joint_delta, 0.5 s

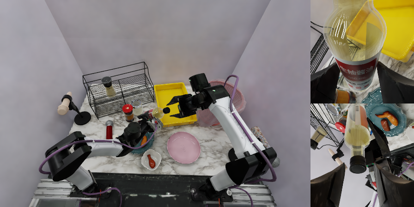R joints 19 89 98 -69 -21 91, 310 -96 289, 31 49 -81, -83 -27 -48, 52. L joints -50 93 37 53 -17 37, 348 7 171, 84 -54 -6, -46 -64 -62, 64. Camera -104 -24 846, 63 1 -78, 2 -100 0

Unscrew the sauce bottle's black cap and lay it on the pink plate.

R507489507491489510501 L500500500500500500460
